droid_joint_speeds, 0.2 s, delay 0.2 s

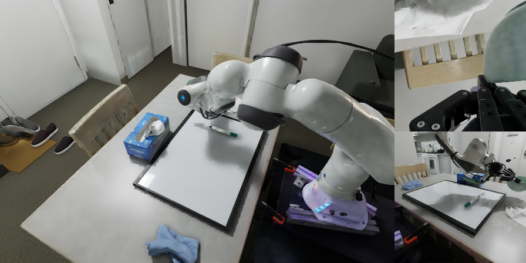R joints 26 59 -52 -100 -46 146 135, 635 -371 137, 2 -91 -41, 97 -7 22, 5. Camera 259 565 799, 31 -63 -71, -90 -44 0

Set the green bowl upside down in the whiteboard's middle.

[0.22, -0.19, 0.09, -0.07, -0.17, -0.48, -1.01, 1.00]
